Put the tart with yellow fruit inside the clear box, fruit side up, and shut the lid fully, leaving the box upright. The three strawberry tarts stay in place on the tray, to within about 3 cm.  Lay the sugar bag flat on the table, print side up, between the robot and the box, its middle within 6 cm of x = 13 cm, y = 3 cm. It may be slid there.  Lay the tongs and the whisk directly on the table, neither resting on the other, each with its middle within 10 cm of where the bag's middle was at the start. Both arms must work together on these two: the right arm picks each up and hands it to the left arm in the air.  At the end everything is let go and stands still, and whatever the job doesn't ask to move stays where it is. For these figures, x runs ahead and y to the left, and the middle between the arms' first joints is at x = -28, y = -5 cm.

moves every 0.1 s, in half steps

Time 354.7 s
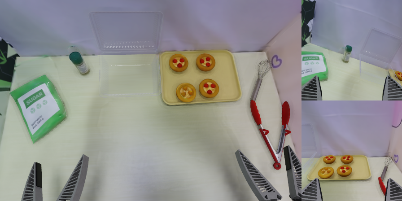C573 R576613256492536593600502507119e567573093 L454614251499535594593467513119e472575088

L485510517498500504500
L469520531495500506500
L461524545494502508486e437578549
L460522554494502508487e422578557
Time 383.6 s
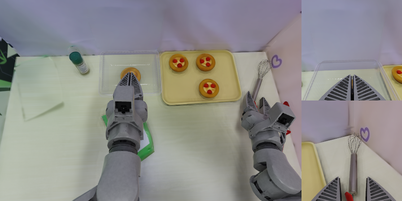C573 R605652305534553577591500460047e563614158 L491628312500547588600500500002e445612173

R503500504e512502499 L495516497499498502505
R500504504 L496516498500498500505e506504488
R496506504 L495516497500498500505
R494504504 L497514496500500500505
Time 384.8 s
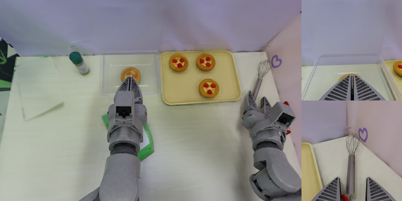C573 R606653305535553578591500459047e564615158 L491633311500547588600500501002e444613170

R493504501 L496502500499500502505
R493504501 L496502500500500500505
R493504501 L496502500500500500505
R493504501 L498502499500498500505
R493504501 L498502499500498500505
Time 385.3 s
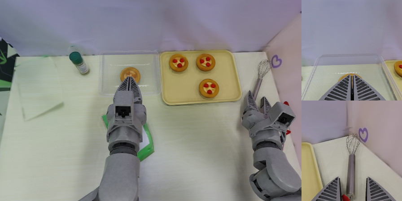C573 R606653305535553578591500459047e564615158 L491633311499547588600500501002e444613170

R493504501 L500502500500500500505
R494504499 L500502500500500500505
R496504500 L500502500500500500505
R496504500500500500460 L500500500500500500505
R496504500500500500460 L500500500500500500505
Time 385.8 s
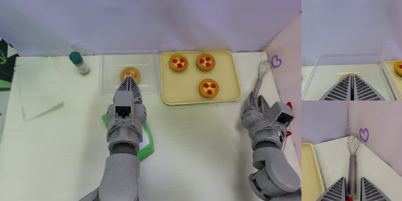C573 R605653306535552578591500459021e564615158 L491633311499547588600500501002e444613170

R496504498500500500474 L500502500500500500505
R498502499500500500486 L500500500500500500505
R499502497500500500486 L501500498500500500505
R501502498500500500486 L501500498499500502505
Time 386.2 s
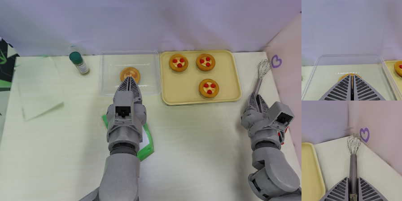C573 R605653306535552578591500459015e564615158 L490633311499547588600500501002e445613170

R499482497 L499484493500500500507
R497460496500498500490 L497470487500500500507
R493434496503494499490 L498456486500500500522
R493420496505492498490 L499452484500502500520
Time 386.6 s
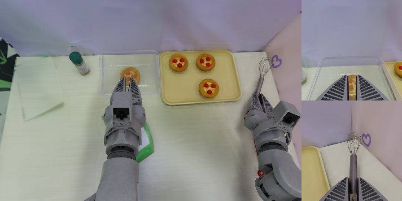C573 R603645304532553579593500463015e565615158 L489628309498548588600501501018e446613170

R489418495508488497490 L501446485501502498530
R487420491508486497490 L499446484501500498522
R488434487506486496490 L501450485501500498516
R488442489508486497490 L502452487503500499507
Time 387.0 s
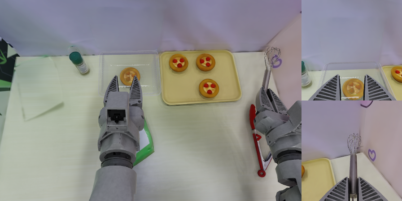C573 R599631303524548584596500472015e569615156 L489619305498548588600501501046e449614170

R495468493505492498490 L504468493
R502488496 L503484499
R503496499 L502492501
R504494502 L502494501
R504494502 L504494500
R504494502 L504492500
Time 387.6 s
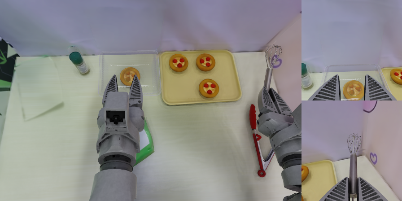C573 R599629302523547585597500474015e571615155 L489617305498547588600501502047e450614170

R502494501 L502494501
R502496501
hold
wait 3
L506504496499502497500e501500498
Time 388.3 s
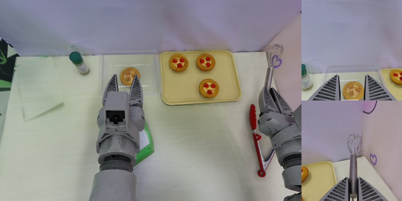C573 R599628302523547585597500474015e571615155 L489616305499547588600500501047e450614170

L524516492496506489500e501502489
L547532481492510480500e500504478
L568542472489512468500e499504466
L580546462487514460500e497504453
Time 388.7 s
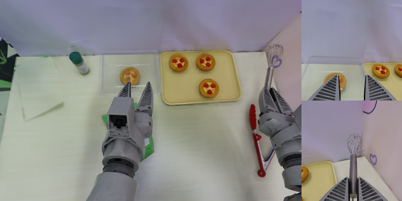C573 R599628302523547585597500474015e571615155 L500621300515550585598482493047e450614165

L587544452484516452500e498504443
L588530446484514443500e499502435
L581514442484510438500e498500428
L565496443486508435500e498496425
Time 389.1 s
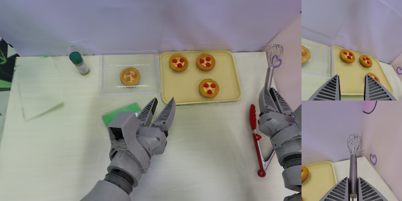C573 R599628302523547585597500474015e571615155 L519624290545545577581443486047e449614153

L544478448487502433500e497492422
L520464456487496433500e497488422
L492454467489492434500e498486425
L464452478490488436500e498482428
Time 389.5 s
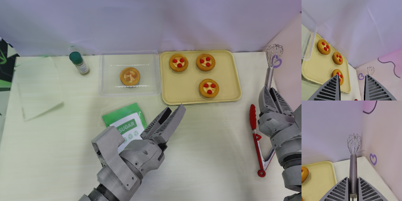C573 R599628302523547585597500474015e571615155 L522613282561523575544411492047e448612139

L445454485489484441500e500480433
L429460493493482447500e500480437
L425470498493480456500e500480446
L428482500493482465500e500482455
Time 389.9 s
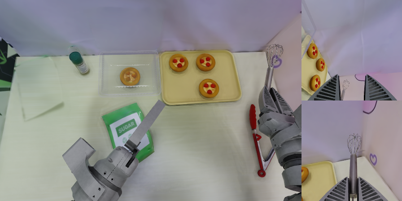C573 R599628302523547585597500474015e571615155 L508602280557504582510400498047e448609128

L440490499495486475500e501486467
L460500500496492485500e501492480
L482506500498496495500e502496492
L495508502
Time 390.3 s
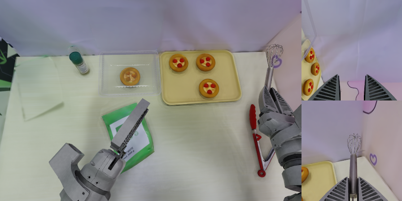C573 R599628302523547585597500474015e571615155 L502601280554500584501400500047e448607124

L497506501
L497506501
L497506501
L497506501
L499506502
hold
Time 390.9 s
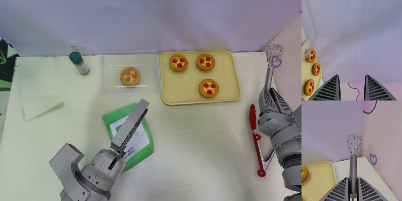C573 R599628302523547585597500474015e571615155 L502601280553501585501400500047e448607124

hold
R491502500499498502490e500500500
R468508502501494507490e500500496
R436516502501488516490e499498488
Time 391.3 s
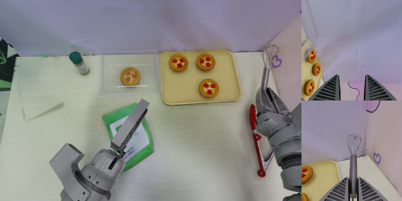C573 R595629303518547586597504477015e571615154 L502602280553501585501400500047e448607124

R402522500499482524490e497498483
R376522493500480531490e496496478
R356518488501476538490e495494470
R346514476501476543490e495494466
